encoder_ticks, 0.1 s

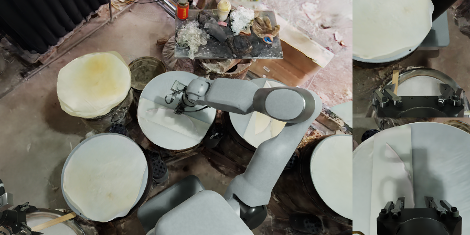R joints -96 -51 41 107 115 -32 -10, 488 -255 837, 25 18 -95, 56 -83 0, 40. L joints 85 59 -11 -87 -67 -23 78, 329 450 939, -30 -15 -94, -95 5 29, 88. Camera 127 -31 1899, 29 -18 -94, -52 -85 0
957,1471,2514,3261,3361,1682,1940,40,3013,2721,1918,1056,1283,1787,2938,88

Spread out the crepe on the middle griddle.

949,1447,2493,3259,3372,1713,1932,40,3013,2721,1918,1056,1283,1787,2938,87
